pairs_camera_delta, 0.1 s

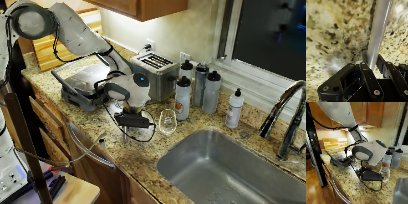R -134 117 1255, -26 60 76, -96 -11 -24, 21. Camera 830, 0 -82 -57

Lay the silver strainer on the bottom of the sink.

position x=-14 y=-38 z=-22 rotation rx=+1.4 ry=+4.1 rz=+2.9 grip=-21
